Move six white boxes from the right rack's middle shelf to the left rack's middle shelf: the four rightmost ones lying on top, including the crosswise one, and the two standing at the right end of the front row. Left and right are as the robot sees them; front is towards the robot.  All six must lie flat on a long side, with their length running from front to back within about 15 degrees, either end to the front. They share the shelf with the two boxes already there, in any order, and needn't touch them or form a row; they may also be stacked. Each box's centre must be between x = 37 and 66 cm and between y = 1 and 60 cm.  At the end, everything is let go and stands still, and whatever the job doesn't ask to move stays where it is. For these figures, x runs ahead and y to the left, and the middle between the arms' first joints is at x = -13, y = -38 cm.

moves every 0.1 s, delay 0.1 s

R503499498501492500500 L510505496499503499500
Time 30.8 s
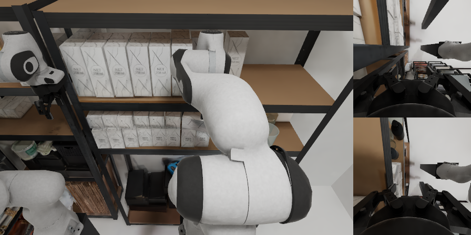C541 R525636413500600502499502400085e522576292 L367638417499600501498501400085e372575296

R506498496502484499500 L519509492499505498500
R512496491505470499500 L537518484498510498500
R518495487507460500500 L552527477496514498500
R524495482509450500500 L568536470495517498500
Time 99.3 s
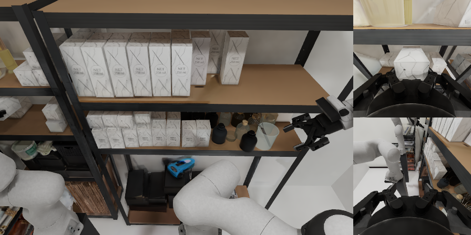C541 R601637375423564501501501600085e586625285 L276656441498541591600500502075e355568327

L502506499
L501505499
L500505498
L500504499
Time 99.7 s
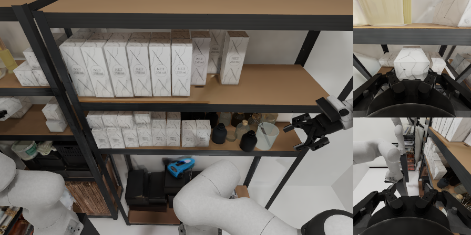C541 R601637375423564501501501600085e586625285 L276657441499541591600500502075e355568327

L499503499
L499502499
L498501500
L498501500
L498501500
L498501500
L498501500
L498501500
L498501500
L509500502501500500490
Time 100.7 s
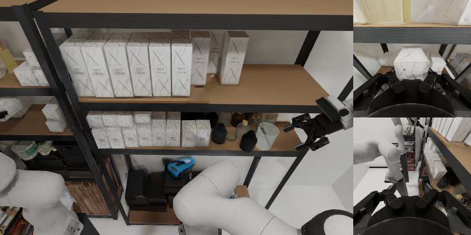C541 R601637375423564501501501600085e586625285 L277658441499542591600500502075e355568327

L519500504503500500490
L533500507505500500490
L545500508506500500490
L553497509507501500490
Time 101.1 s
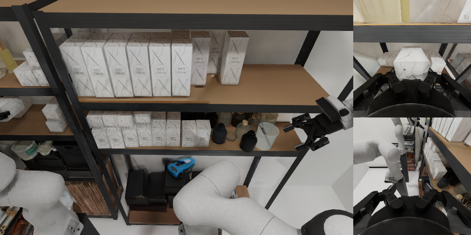C541 R601637375423564501501501600085e586625285 L281660443497540591600500503075e356568327

L556493508509501500490
L556490508510501499490
L555490508510502499490
L554490510509502499490
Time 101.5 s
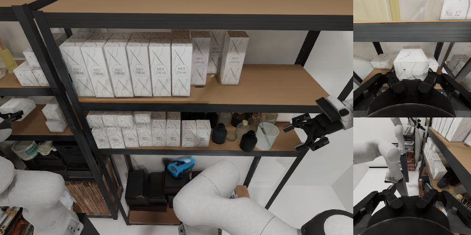C541 R601637375423564501501501600085e586625285 L295661447497534594600501503075e357568324

L553491512508502500490
L550492517508502500490
L548493522507503500490
L540494529506503499490
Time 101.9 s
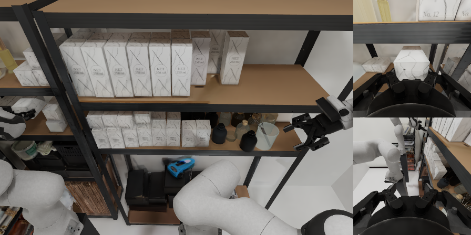C541 R601637375423564501501501600085e586625285 L308661451497529596600501502075e358568323

L532495534505503499490
L521499539504502499490
L512503544
L505506546
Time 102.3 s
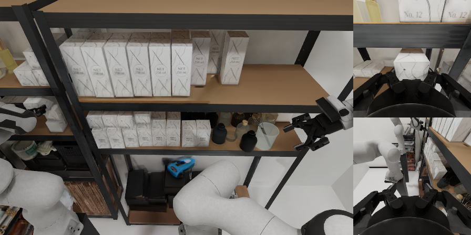C541 R601637375423564501501501600085e586625285 L316660460499524597600499501075e358568328

L502508546
L501510543
L501510538
L501511532
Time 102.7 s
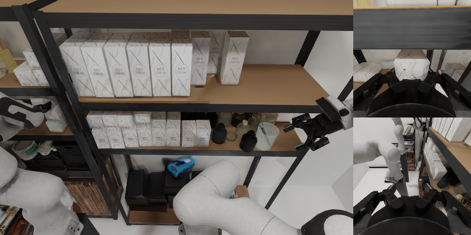C541 R601637375423564501501501600085e586625285 L316663469499524597600501501075e360567340

L501511526
L502511520
L503511516
L503506513
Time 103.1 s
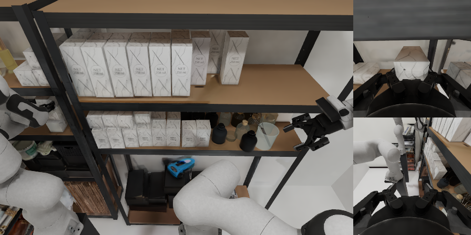C541 R601637375423564501501501600085e586625285 L316668475499525597600502501075e362568350

L504501510
L504500508
L504500507
L504500506
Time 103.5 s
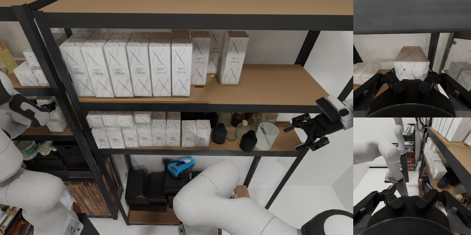C541 R601637375423564501501501600085e586625285 L316668476499524597600502501075e362569352

L504500506
L504500506
L504500505
L503500503
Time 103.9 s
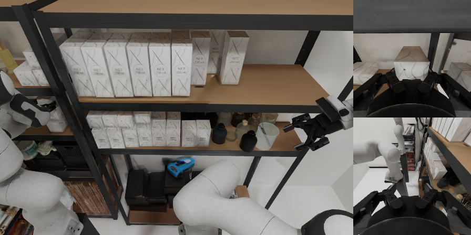C541 R601637375423564501501501600085e586625285 L316669477500524597600500500075e363569353

hold
hold
hold
hold
L500500499500500500514
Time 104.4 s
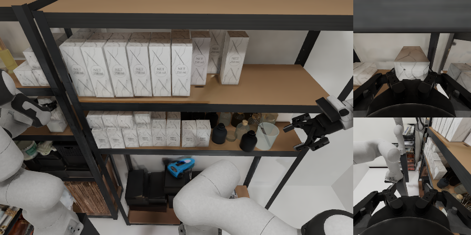C541 R601637375423564501501501600085e586625285 L317669478500524597600500500075e363569354

L500500498500500500510
L501500498500500500510
L501500497500500500505
L501500491
